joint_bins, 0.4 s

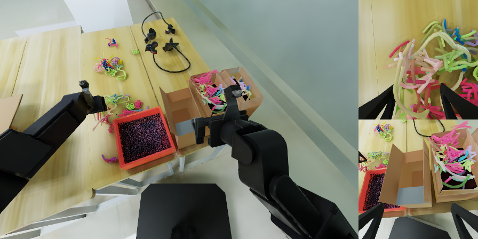R joints -2 16 44 -135 -2 -37 75, 415 -62 274, 70 34 -63, 29 -94 -18, 99. L joints 23 -40 -33 72 54 27 -50, 593 418 72, 42 12 -90, 27 -96 0, 61. Torso joints 25. Base. Camera 219 26 623, 49 0 -87, 0 -100 0

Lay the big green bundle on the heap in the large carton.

128 128 128 128 128 128 128 254 128 128 127 128 128 128 129 112 128 128 128 128
